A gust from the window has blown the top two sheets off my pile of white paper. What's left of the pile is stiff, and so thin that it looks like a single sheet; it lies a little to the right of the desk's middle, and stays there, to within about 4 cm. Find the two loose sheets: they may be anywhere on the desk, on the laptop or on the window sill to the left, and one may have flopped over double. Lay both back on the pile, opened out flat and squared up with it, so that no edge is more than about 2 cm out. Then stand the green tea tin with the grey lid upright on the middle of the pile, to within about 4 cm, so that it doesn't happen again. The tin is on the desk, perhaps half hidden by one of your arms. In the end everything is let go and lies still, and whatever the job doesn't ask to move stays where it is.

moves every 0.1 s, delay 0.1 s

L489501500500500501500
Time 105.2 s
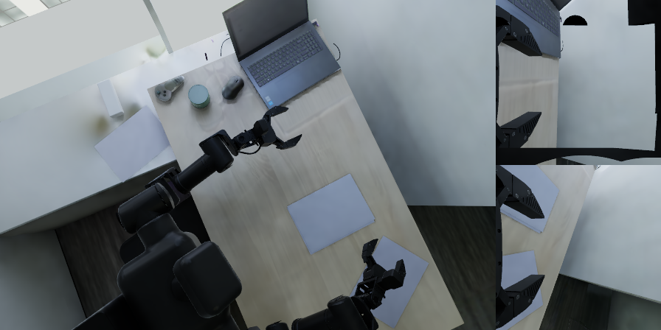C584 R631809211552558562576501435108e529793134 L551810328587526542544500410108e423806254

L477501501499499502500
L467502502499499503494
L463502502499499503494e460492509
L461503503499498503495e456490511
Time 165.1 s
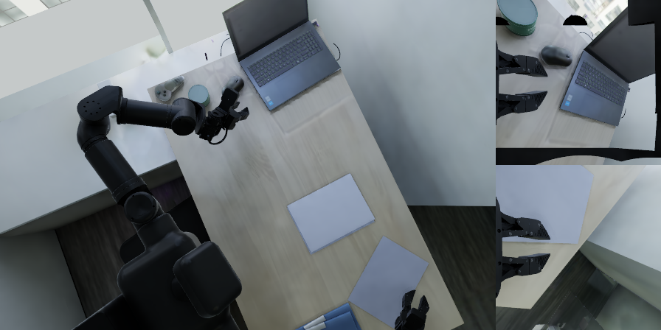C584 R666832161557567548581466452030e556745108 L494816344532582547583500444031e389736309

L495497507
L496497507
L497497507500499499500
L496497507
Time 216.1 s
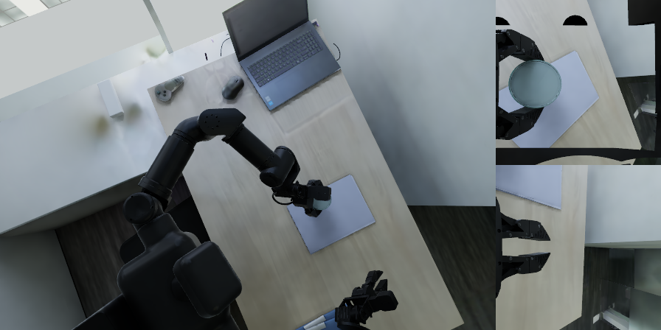C584 R623810183563571532545500411025e545731092 L574825252557582493487500401082e471743305

L528499473500503500490
L519499483
L518506488499501500490
L518512487499501500490
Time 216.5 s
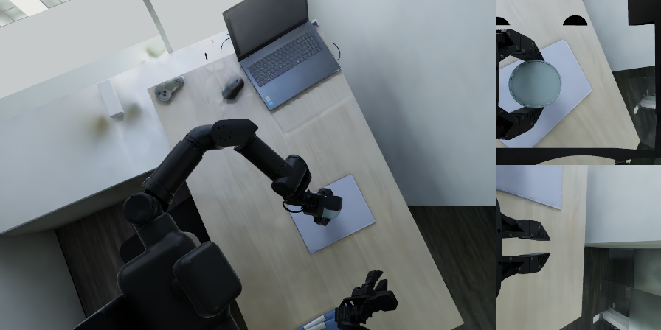C584 R623810183563571532545500411025e545731092 L583826244557582491484500401082e481744297

L516515485500502500490
L513514488
L509508494e505511491
L504509497e501512495
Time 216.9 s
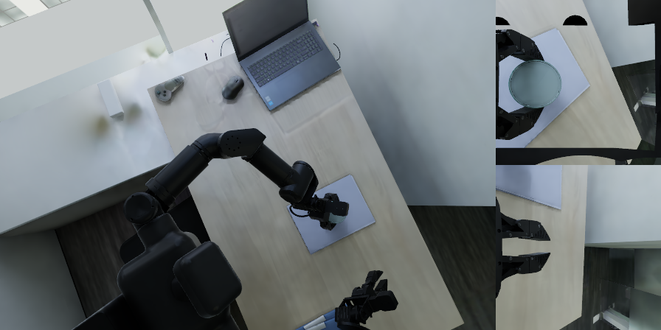C584 R623810183563571532545500411025e545731092 L589831239557582490481501402082e485747292

L502509498
L502509497
L502508497499501500490
L501508498
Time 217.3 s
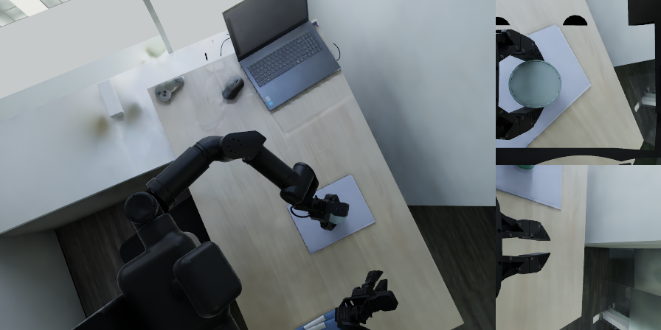C584 R623810183563571532545500411025e545731092 L589834238556582489481500402082e486750290

L501508499
L501508497
L501507497
L501504498
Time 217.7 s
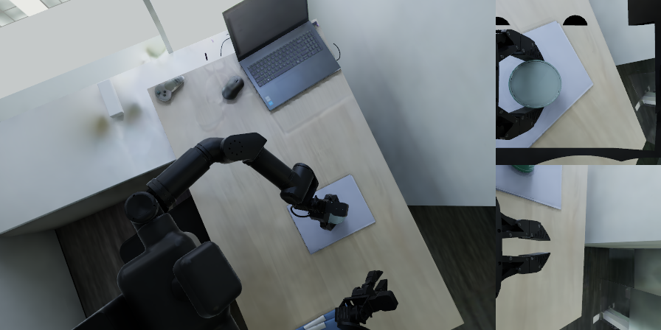C584 R623810183563571532545500411025e545731092 L589837238556582489481500402082e486751289

Le498506500
Le498505500
hold
hold
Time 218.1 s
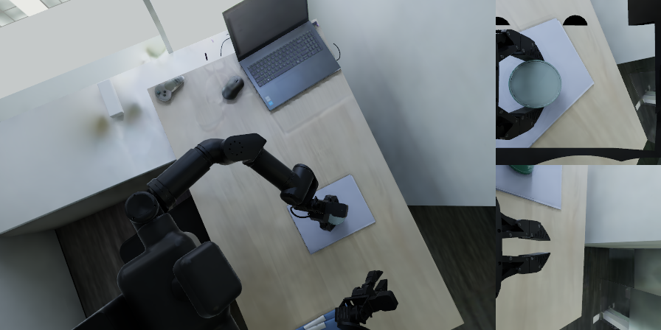C584 R623810183563571532545500411025e545731092 L589838238556582489480500402082e486753288

hold
hold
hold
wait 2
L500500500500500500524
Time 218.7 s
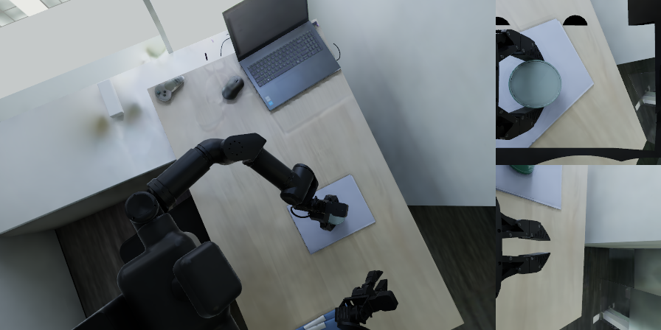C584 R623810183563571532545500411025e545731092 L590837238556582489481500402082e486753289

L500500500500500500524
L500500500500500500521
L499500500500500500512
hold
